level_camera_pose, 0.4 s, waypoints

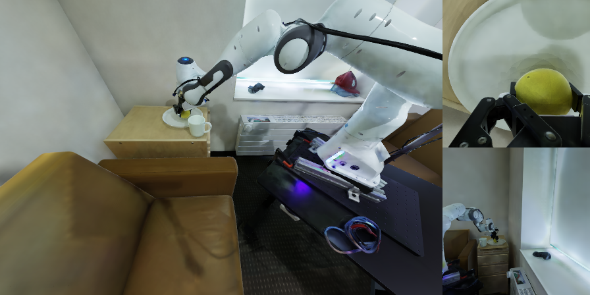R -221 458 734, -21 95 25, -78 0 -63, 65. Camera 682, 4 72 69, 100 -5 0
R445615433479595525422500437065

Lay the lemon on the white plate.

R445615434481595525421501438024
